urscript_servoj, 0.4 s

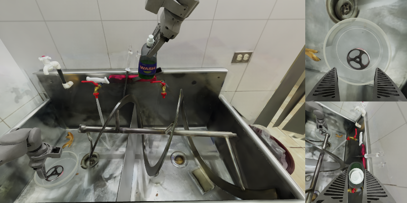R joints 82 -39 -104 -101 60 -43 42, 608 39 710, 47 47 -75, 85 0 53, 43. L joints 41 63 23 -70 34 9 -62, 422 648 100, 10 27 -96, -97 -18 -15, 110. Base. Camera 52 28 838, 81 0 -58, -1 -100 -1
servoj([1.4380, -0.6750, -1.8130, -1.7553, 1.0465, -0.7559, 0.7350]) # right
rq_move(163) # right
servoj([0.7211, 1.1043, 0.4094, -1.2217, 0.5864, 0.1523, -1.0810]) # left
rq_move(22) # left
set_base([0.000, 0.000, 0.0000])

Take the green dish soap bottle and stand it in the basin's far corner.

servoj([1.5282, -0.3773, -1.8832, -1.7497, 1.2418, -0.7223, 0.5312]) # right
rq_move(255) # right
rq_move(20) # left
set_base([0.000, 0.000, 0.0001])
